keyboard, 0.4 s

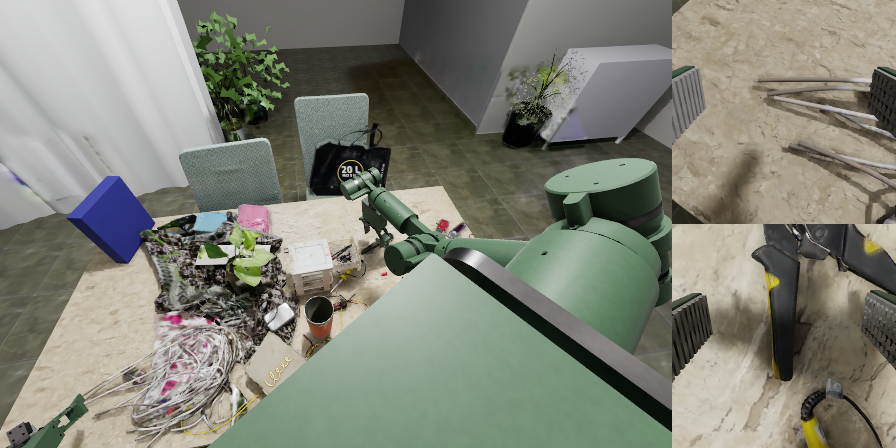R 154 862 679, 11 99 8, 59 0 -81, 81. L -676 794 92, -47 69 55, 76 0 65, 85. Base. Head -40 49. Camera 919, 0 75 66, 100 0 0

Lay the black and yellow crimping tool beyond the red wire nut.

R> a1 r7 w1 z4
